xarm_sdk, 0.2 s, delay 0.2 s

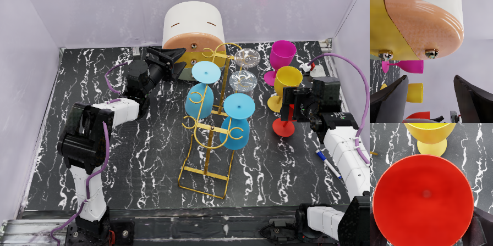R 334 -302 157, 76 3 -65, 1 -100 -3, 79. L 515 50 209, 85 -53 -3, 3 0 100, 61. Camera -173 23 951, 51 2 -86, -1 -100 -3
right.set_servo_cartesian([334.3, -302.0, 156.7, -177.5, -49.5, -1.2])
right.set_gripper_position(740)
left.set_servo_cartesian([515.1, 50.4, 209.2, 91.6, 0.7, 58.1])
left.set_gripper_position(570)

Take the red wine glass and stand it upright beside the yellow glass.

right.set_servo_cartesian([340.0, -305.2, 137.7, -180.2, -50.1, -0.5])
right.set_gripper_position(357)
left.set_servo_cartesian([515.1, 49.5, 211.2, 91.5, 0.5, 58.0])
left.set_gripper_position(580)
